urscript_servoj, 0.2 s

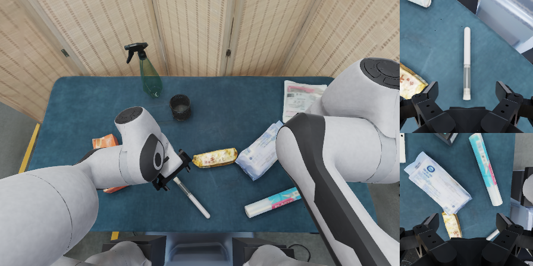R joints 0 -40 -1 -154 1 112 45, 324 -255 310, -3 3 -100, -100 2 3, 85. L joints -11 -12 -12 -161 -33 135 94, 276 72 131, -27 -27 -92, -70 71 0, 85. Camera 135 -16 879, 39 2 -92, 2 -100 -1
servoj([-0.0078, -0.7038, -0.0196, -2.6893, 0.0159, 1.9541, 0.7783]) # right
rq_move(0) # right
servoj([-0.1977, -0.2102, -0.2137, -2.8048, -0.5823, 2.3478, 1.6461]) # left
rq_move(1) # left

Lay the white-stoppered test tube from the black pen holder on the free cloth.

servoj([-0.1994, -0.2157, -0.2154, -2.8071, -0.5830, 2.3486, 1.6447]) # left
rq_move(0) # left
